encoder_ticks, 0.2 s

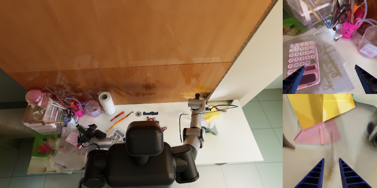R joints -44 -34 -11 -48 -11 84 -18, 417 -505 42, 2 -31 -95, -100 -5 0, 30. L joints 14 21 -4 -148 -29 95 35, 282 424 206, 51 65 -56, 79 -61 0, 103. Camera -114 -16 1353, 52 -1 -85, -4 -100 -2
1552,1656,1922,1506,1919,3002,1843,30,2209,2283,2001,359,1721,3133,2443,103

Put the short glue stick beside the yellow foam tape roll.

1548,1654,1922,1526,1919,2986,1839,26,2209,2283,2001,359,1721,3133,2443,103
